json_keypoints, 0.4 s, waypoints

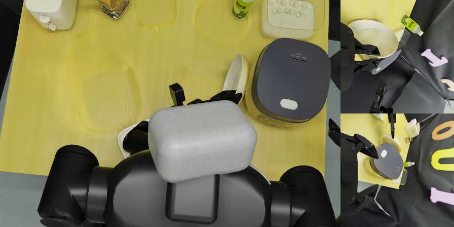R 261 -450 282, 74 30 -60, 38 -92 0, 92. L 309 -157 196, 53 -84 -9, -56 -43 71, 9. Camera 60 37 1268, 16 1 -99, 8 -100 0
{"right": {"points": [171.9, -485.9, 353.9, 239.3, -397.6, 281.8, 282.3, -501.5, 282.3]}, "left": {"points": [245.4, -55.8, 206.9, 300.9, -163.2, 206.1, 317.2, -150.7, 185.5]}}

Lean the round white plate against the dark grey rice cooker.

{"left": {"points": [246.4, -57.2, 209.8, 304.4, -162.7, 207.0, 315.7, -154.3, 192.8]}}
